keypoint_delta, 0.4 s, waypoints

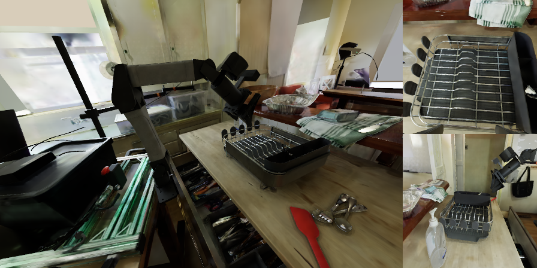R 144 195 491, 65 69 32, 42 3 -91, 74. Camera 452, -5 43 90, 99 11 0

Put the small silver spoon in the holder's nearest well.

R577532344477506509484518513
